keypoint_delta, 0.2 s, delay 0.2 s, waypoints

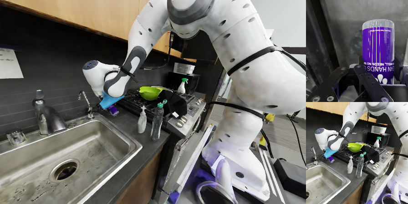R -262 341 625, 4 86 50, -65 40 -65, 47. Camera 382, 5 38 92, 99 -13 0

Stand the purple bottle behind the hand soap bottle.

R568499463484482512522447583
